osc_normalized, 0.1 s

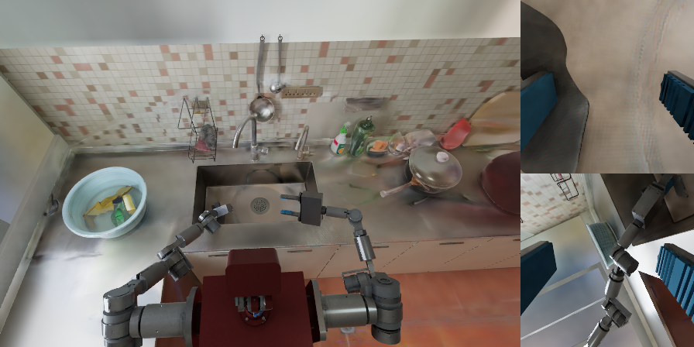R 457 -143 345, 31 93 -21, -44 -5 -89, 74. L 591 150 37, 49 -22 -84, 18 -92 35, 74. Camera -97 -2 1413, 56 -3 -83, -5 -100 1

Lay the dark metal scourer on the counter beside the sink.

[0.000, 0.000, 0.000, 0.000, 0.000, 0.000, -0.99, 0.016, -0.048, 0.015, -0.062, -0.034, -0.039, -0.98]
